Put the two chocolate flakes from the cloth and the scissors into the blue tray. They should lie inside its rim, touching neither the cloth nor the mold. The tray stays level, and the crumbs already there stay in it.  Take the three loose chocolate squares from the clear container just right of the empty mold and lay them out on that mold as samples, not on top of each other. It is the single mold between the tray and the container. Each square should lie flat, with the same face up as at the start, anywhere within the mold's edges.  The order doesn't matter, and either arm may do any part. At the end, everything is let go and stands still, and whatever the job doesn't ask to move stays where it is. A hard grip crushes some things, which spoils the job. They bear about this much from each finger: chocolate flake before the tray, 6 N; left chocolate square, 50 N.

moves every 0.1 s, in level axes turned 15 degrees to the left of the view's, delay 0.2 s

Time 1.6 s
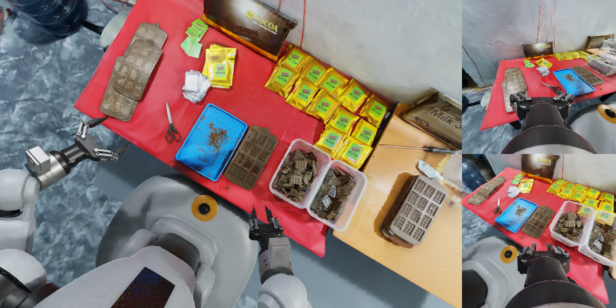C552 R508716389505586550597508475034e531638268 L428711472572559537548497412102e336675359

R487524519470478488500e571322736
R496528513467478484500e552316738
R509531507467479481500e531316730
R528533500467482477500e507323709
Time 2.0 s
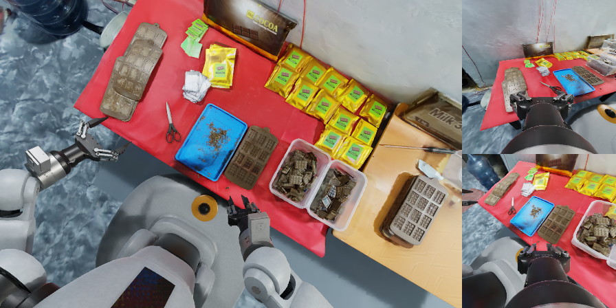C552 R489719402488589544597519488034e544636296 L428711472572559537548497412102e336675359

R553530491472488474500e488338667
R573522489480495473500e475368614
R567512499487498478500e470413573
R531504509494497489500
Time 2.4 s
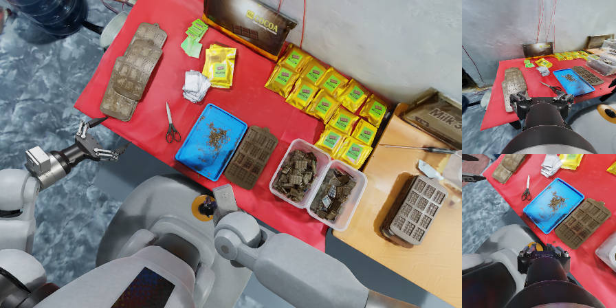C552 R486727402493598518600507501034e551611338 L428711472572559537548497412102e336675359

R499505510496496498500
R494505507497497500500
R494505506497498500500e490495520
R495504504e490494518
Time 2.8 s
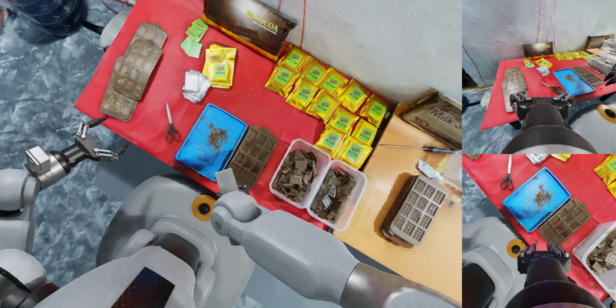C552 R493729405502599511600498505034e545595354 L428711472572559537548497412102e336675359

R499503505498499499500
R500502503
R498502504499499500500
R496503504498499501500
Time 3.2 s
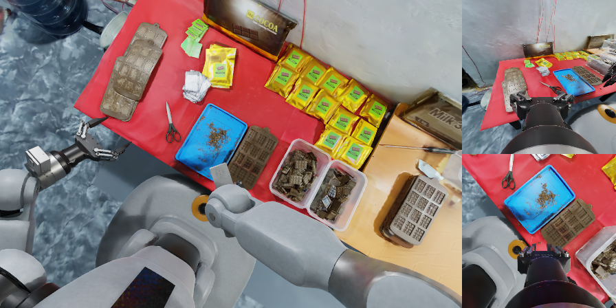C552 R491730407502600508600498507034e542594360 L428711472572559537548497412102e336675359

R496503503
R498502502
Re497497504
Re497497503
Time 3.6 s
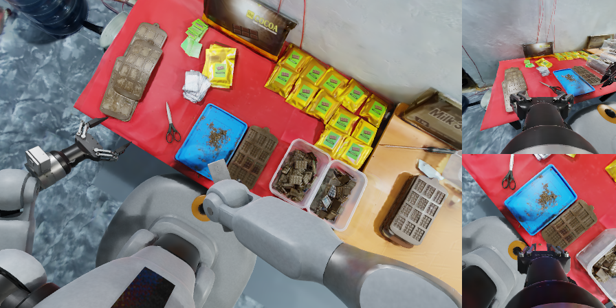C552 R490731408501600506600498507034e541594362 L428711472572559537548497412102e336675359

hold
hold
hold
R501502499500500500494
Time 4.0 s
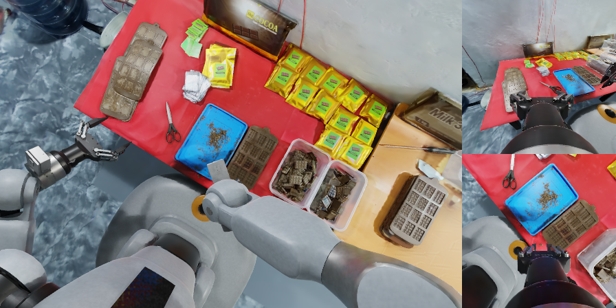C552 R490731408501600506600499508034e540594363 L428711472572559537548497412102e336675359

R500504498500501500494
R499505497500502500500
R499506496500502500500
R498507495500502500500
R497507495499502500500
